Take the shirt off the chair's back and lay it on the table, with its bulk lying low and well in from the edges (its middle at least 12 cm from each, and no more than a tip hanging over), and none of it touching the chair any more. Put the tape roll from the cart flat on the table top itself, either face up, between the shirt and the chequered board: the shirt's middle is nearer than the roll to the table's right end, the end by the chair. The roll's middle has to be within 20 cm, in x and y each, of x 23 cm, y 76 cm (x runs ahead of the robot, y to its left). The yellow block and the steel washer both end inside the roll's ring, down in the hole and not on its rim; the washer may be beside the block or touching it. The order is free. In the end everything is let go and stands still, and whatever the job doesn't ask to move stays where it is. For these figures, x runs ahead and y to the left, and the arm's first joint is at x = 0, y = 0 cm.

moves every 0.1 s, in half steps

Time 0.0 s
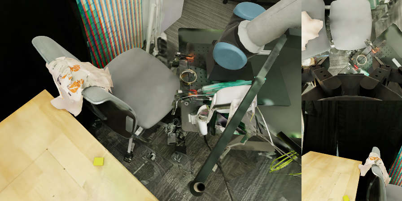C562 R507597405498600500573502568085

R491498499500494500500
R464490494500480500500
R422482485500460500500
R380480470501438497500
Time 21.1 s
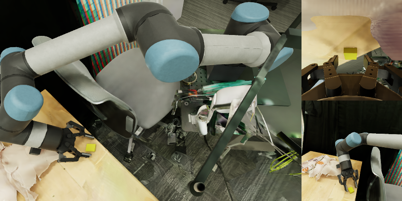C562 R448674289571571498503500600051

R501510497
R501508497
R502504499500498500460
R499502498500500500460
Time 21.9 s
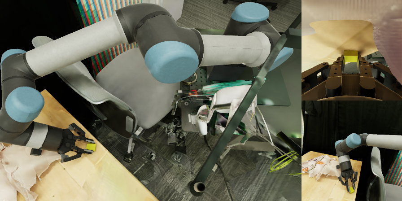C562 R448675289571570498503500600024

R500500500500500500476
hold
R500494500
R500490500
R500480500
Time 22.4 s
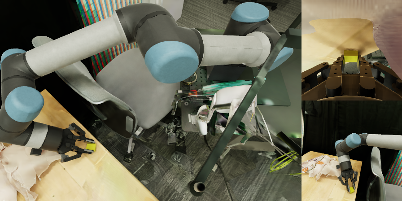C562 R448674289571570498503500600024

R500472500
R497474499
R497482499
R497490499
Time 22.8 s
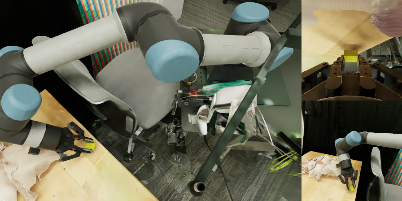C562 R448672289571570498503500600024

R499494498
R497494499
R497492499
hold
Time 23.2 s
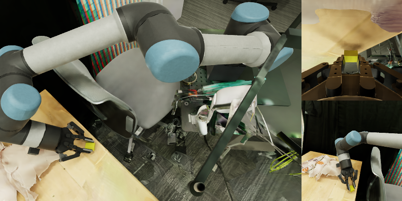C562 R448671289571570498503500600024

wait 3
R537498456500496500490
R623498362500484500490
R711498288500476500490
R664498344500482500490
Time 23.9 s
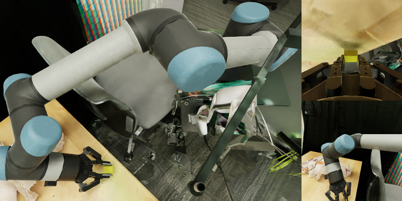C562 R471671265571570505493500600024

R622498403500488500490
R547498465
R537500473
hold
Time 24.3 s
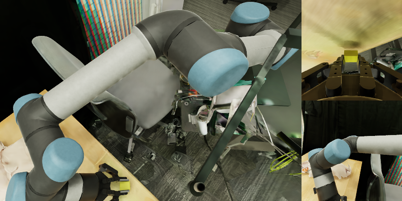C562 R481671257570571508489500599024

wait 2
R500508500
R500514500
R500520500
R500522500
R503522501
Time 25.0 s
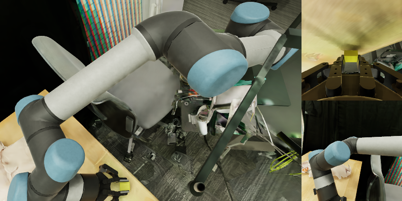C562 R481672256570571508489500599024

R503520501
R503516501
R501514502
R501510502500502500516
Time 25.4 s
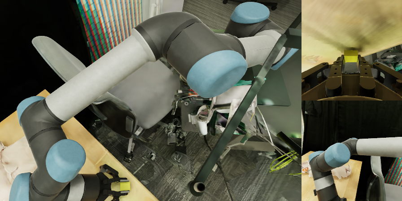C562 R481674257570571508489500599024

R503510501500500500516
R503508501500500500516
R500504500499500498510
R500504500
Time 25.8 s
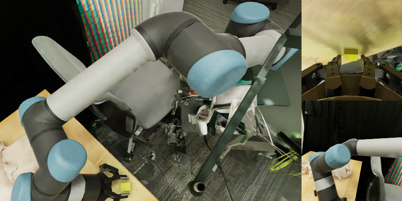C562 R482675257570571507490500599040

hold
R501496502
R501488502
R500478500
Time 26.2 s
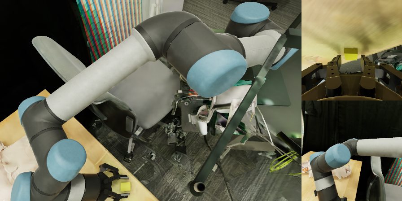C562 R482674257571570507490500599040

R498470501
R497462499501500502486
R497460499501500502486
R497472499501500502487
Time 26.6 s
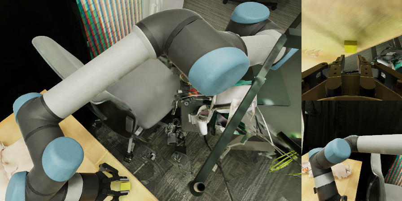C562 R482669257571570508490500599026

R497484499
R497490499
R499490498
R500492500
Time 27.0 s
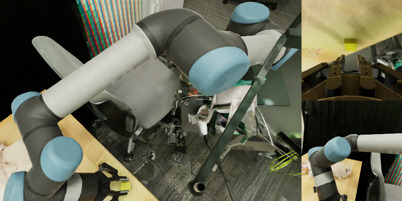C562 R482668257571570508490499599026

R500494500
R499496498
R499498498
hold
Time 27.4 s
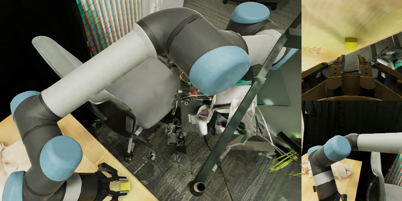C562 R481668257570571508490500599026

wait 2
R497498503
R490492512501508502500
R478484527504516505500
R469474544508528510500
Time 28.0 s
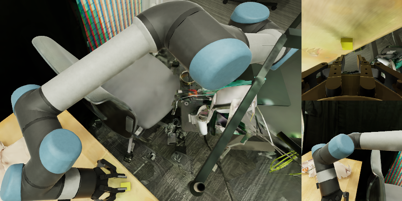C562 R479666260569572504496498600026

R462468557511534511500
R461462572511542513500
R460458586514548514500
R466454598514556514500
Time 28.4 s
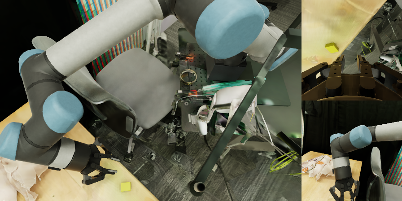C562 R472660273563578493523491597026

R476454605514560514500
R487456614514562514500
R499460616513564512500
R510466618512566510500
